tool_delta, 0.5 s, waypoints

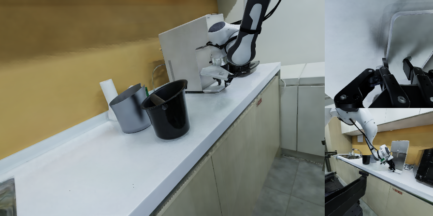R 290 243 898, 18 83 53, -69 -28 67, 32. Camera 656, -8 31 95, 97 25 0

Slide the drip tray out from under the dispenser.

R473465480501501500468
